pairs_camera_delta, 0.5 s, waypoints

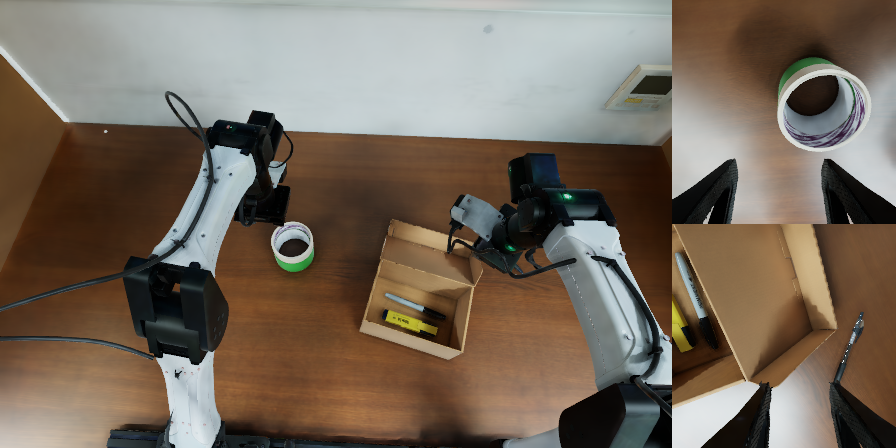R 273 44 724, -6 23 97, 57 -79 23, 36. L -136 -6 783, -1 45 89, 99 12 -5, 50. Camera 848, 0 -45 -89

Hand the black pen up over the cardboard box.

R: position x=+95 y=-15 z=+57 rotation rx=-7.8 ry=+4.8 rz=+7.7 grip=+1 | L: grip=-1
